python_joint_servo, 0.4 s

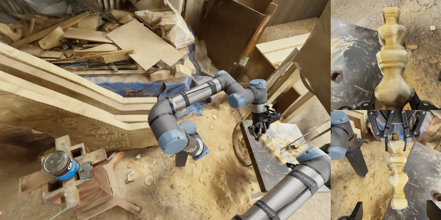R joints -58 -92 -79 -93 125 -82, 431 -2 945, -24 52 -82, 90 43 0, 87. L joints -65 -61 -115 -94 55 89, 376 156 856, 24 -52 -82, -91 -42 0, 46. Camera -155 -246 1698, 1 58 -82, 100 -2 0
right.servo_j([-1.008, -1.611, -1.384, -1.630, 2.175, -1.425])
right.gripper.move(0.087)
left.servo_j([-1.142, -1.056, -2.008, -1.647, 0.962, 1.558])
left.gripper.move(0.046)

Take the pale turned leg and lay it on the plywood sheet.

right.servo_j([-1.107, -1.605, -1.214, -1.872, 2.181, -1.545])
right.gripper.move(0.088)
left.gripper.move(0.007)
